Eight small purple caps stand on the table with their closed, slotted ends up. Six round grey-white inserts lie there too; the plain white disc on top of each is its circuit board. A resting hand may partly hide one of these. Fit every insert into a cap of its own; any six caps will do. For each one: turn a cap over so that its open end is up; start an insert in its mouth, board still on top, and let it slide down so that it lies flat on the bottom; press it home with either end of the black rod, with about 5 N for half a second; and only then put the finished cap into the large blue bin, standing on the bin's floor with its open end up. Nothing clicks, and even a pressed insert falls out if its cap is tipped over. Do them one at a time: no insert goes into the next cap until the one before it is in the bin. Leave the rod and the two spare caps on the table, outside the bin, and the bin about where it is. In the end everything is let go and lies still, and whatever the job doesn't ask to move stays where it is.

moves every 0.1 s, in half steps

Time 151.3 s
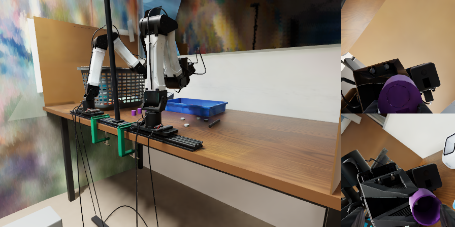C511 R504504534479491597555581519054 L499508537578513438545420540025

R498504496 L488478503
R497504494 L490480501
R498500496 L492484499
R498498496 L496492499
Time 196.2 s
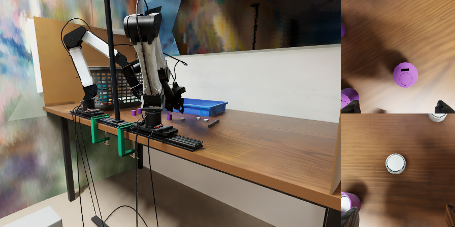C511 R508550497543577546575498434062 L458541538543590510523500403052

R464454551516538502500
R470458550517536504500
R470462550517534506500
R474466548517530506500
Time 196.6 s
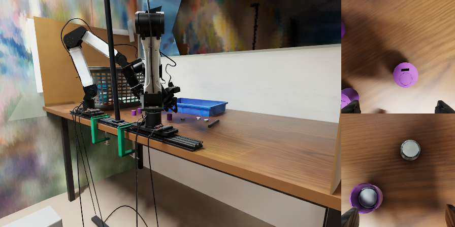C511 R502550499547580536564496424062 L458541538543590510523500403052

R475470545517528506500
R479474543515524506500
R479476545515520506500
R483478542515518506500
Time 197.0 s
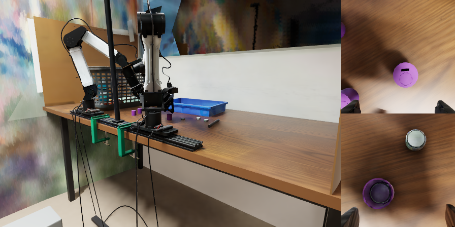C511 R499550501548582529555497417062 L458541538543590510523500403052

R485480540513514506500
R487482538513512504500
R485484538513508504500
R487488538514504502500
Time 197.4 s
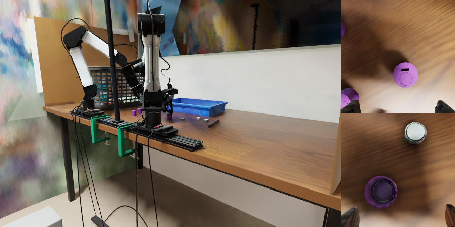C511 R498552501548584525549498413062 L458541538543590510523500403052

R489488538514502502500
R490486533512500500500
R490482535512498500500
R490480535514496500500
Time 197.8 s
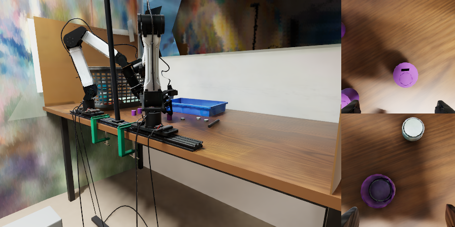C511 R498553501549584524548497412062 L458541538543590510523500403052

R491478537514496500500
R490478535512496500500
R490478533512496500500
R492480531512498500500
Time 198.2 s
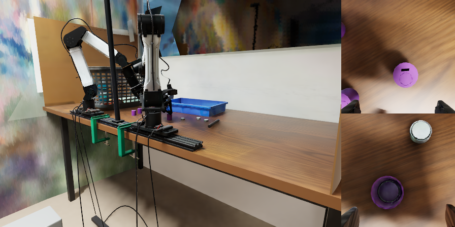C511 R497552503548583527548500413062 L458541538543590510523500403052

R495484523508498499500
R498490512
R501494506
R502498502
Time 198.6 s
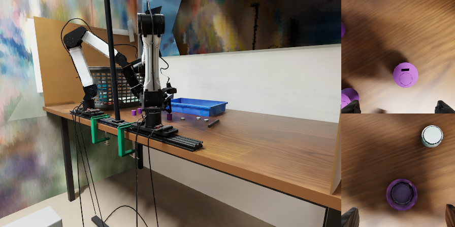C511 R496551505548583529549503413062 L458541538543590510523500403052

hold
hold
hold
hold
